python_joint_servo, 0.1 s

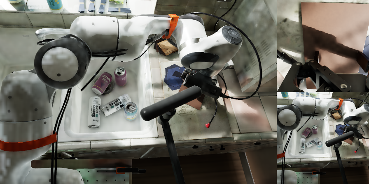R joints 2 59 -77 -93 61 106 -58, 405 -548 21, 2 -6 -100, 46 89 -5, 76. Camera 29 -212 740, 42 -11 -90, -1 -99 11
arm.servo_j([0.037, 1.028, -1.351, -1.629, 1.064, 1.844, -1.010])
arm.gripper.move(0.076)

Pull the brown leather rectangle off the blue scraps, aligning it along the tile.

arm.servo_j([0.006, 1.014, -1.347, -1.694, 1.041, 1.863, -1.245])
arm.gripper.move(0.077)
